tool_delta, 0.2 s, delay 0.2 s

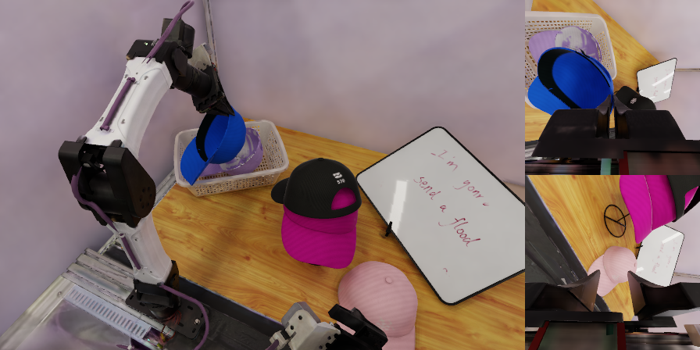R 145 565 154, -6 53 85, 58 -67 46, 56. L -87 416 615, 49 68 54, 83 -55 -6, 2. Camera 732, 0 73 68, 100 1 0

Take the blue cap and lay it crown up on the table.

R582521531491525529499 L498506473482489457498
